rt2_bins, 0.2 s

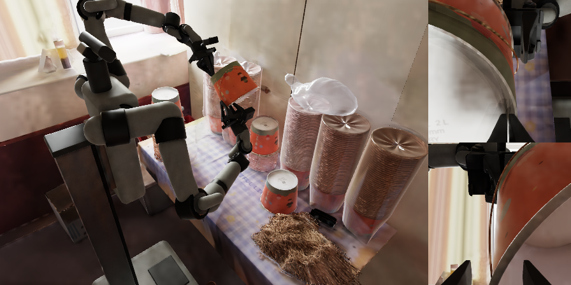R 408 -64 460, 0 75 66, 100 0 0, 31. L 412 25 543, 1 -73 -68, -100 -1 0, 1. Camera -225 -815 991, 49 64 -59, 79 -61 0

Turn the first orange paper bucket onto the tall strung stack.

0 127 128 129 128 128 128 162 127 128 128 128 128 128 255
